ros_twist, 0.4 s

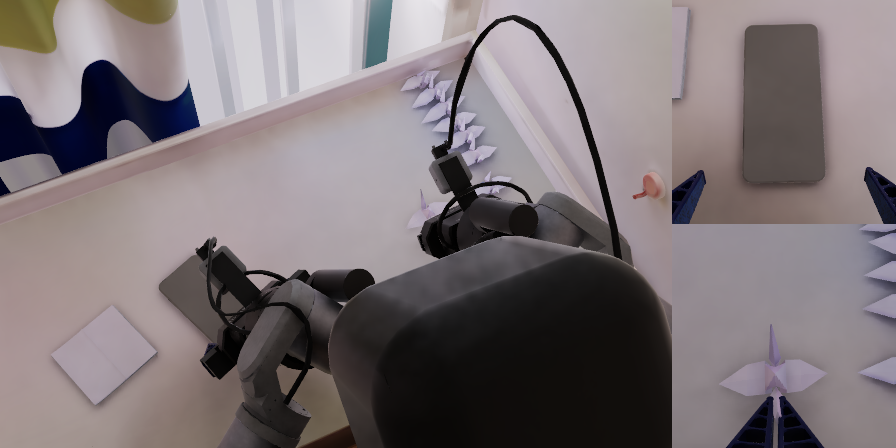R 440 -254 55, 67 6 -74, 9 -100 0, 6. L 404 54 74, 55 22 -81, 38 -93 0, 103. Camera -15 104 1098, 43 -19 -88, -40 -91 0

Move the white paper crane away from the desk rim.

right_twist: {linear: {x: 0.194, y: 0.061, z: 0.000}, angular: {x: 0.01, y: 0.00, z: 0.42}}
right_gripper: {position: 0.004}
left_twist: {linear: {x: 0.000, y: 0.000, z: 0.000}, angular: {x: 0.00, y: 0.00, z: 0.00}}
left_gripper: {position: 0.103}
